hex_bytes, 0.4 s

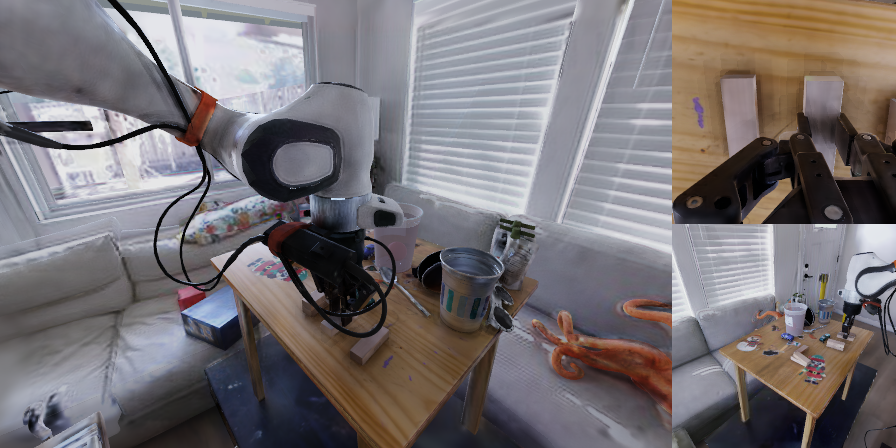R 0 321 373, -1 100 -1, -73 0 68, 24. Camera 356, -1 38 92, 100 2 0

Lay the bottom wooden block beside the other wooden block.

8057EC887800800800FFE
